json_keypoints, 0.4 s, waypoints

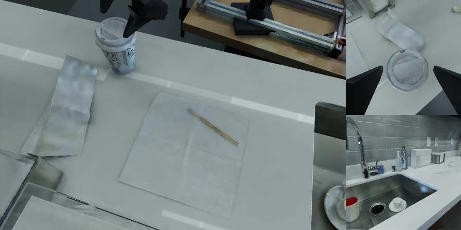R 303 -421 145, 34 -47 -81, -81 -59 0, 86. Camera 720 -320 516, -46 3 -89, 3 100 2
{"arm": {"points": [261.8, -364.3, 242.5, 345.8, -389.7, 145.0, 260.3, -451.7, 144.8]}}

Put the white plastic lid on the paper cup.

{"arm": {"points": [252.8, -351.6, 257.5, 337.0, -377.2, 160.3, 251.3, -439.4, 160.0]}}
